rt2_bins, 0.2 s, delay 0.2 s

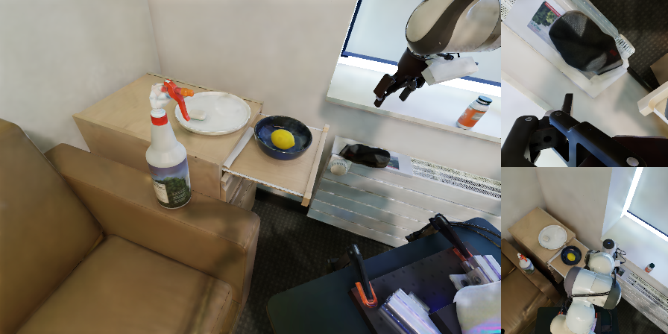R 532 -219 141, 18 -10 -98, 0 99 -10, 90. Camera 62 417 484, 66 -28 -70, -33 -94 7

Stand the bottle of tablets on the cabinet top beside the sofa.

0 124 108 133 130 128 117 0
